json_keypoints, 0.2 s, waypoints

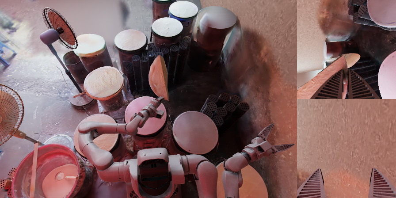R 108 -715 458, 37 -93 8, -93 -37 0, 119. L 530 -126 240, 69 -56 -46, -36 28 -89, 11. Camera -113 19 1344, 51 -3 -86, -10 -100 -2
{"right": {"points": [64.0, -604.2, 448.2, 172.9, -689.5, 458.4, 43.7, -741.0, 458.3]}, "left": {"points": [447.2, -58.6, 294.9, 524.0, -121.8, 226.0, 535.3, -130.8, 254.0]}}

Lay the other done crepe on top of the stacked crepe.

{"right": {"points": [64.0, -604.2, 448.3, 173.0, -689.4, 458.5, 43.7, -741.0, 458.4]}, "left": {"points": [472.3, -39.9, 290.6, 555.5, -97.8, 225.6, 563.2, -103.1, 243.3]}}
